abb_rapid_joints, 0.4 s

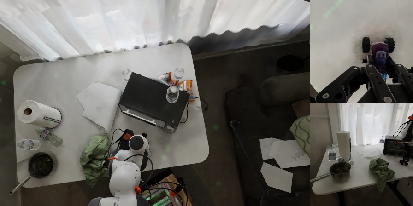R joints -24 15 -10 -152 5 167 101, 333 -236 40, -2 0 -100, 67 -74 -1, 25. Camera 261 -321 1553, 17 -7 -98, -52 -85 -2
MoveAbsJ [-24.4,15.3,-9.5,-152.3,4.5,167.2,101.3], vmax, fine, tool0;
g_MoveTo 24.7;

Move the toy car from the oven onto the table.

MoveAbsJ [-26.7,16.4,-7.5,-152.3,6.9,169.5,98.0], vmax, fine, tool0;
g_MoveTo 0.0;
